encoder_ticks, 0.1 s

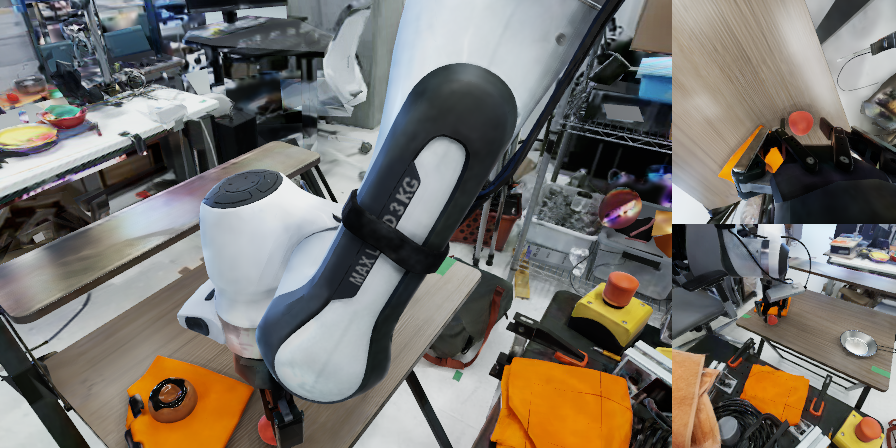R joints 10 41 8 -116 -15 156 -34, 542 198 30, -2 0 -100, -90 44 2, 64. Camera 271 405 562, 53 -63 -56, -77 -64 0
2167,2520,2141,731,1882,3824,1658,64

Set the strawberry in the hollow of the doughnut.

2171,2531,2137,737,1879,3833,1662,64
